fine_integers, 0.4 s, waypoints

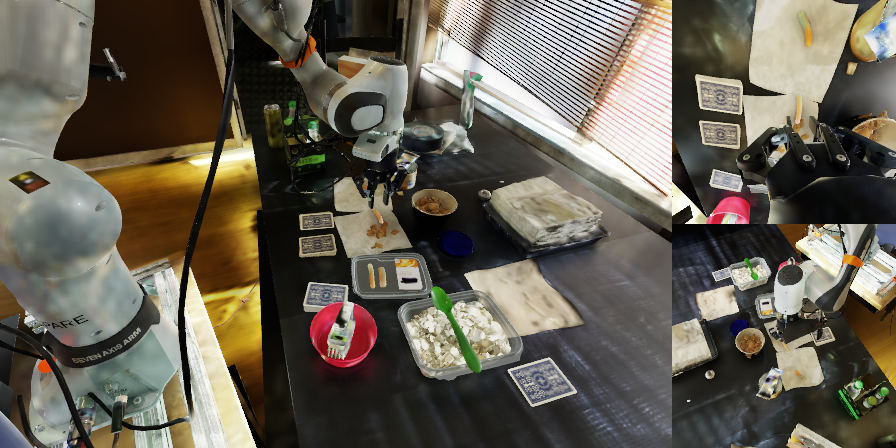R 594 115 61, 2 3 -100, 96 -29 1, 36. Camera 143 -413 572, 40 65 -65, 84 -54 -2
59405,11492,6071,-25180,-18643,-554,3637

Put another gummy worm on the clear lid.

60053,11857,1616,-25392,-18432,48,3621
